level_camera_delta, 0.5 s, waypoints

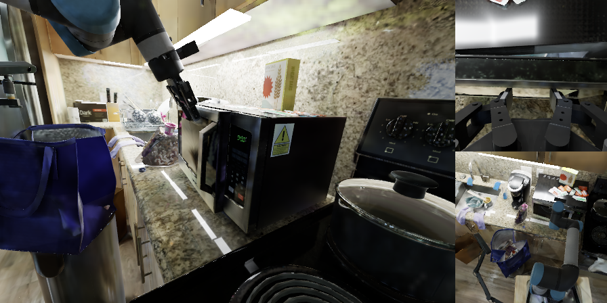R -99 51 526, 43 87 25, 51 0 -86, 50. Camera 319, 2 28 96, 100 -7 0

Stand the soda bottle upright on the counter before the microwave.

R512498502500495500501
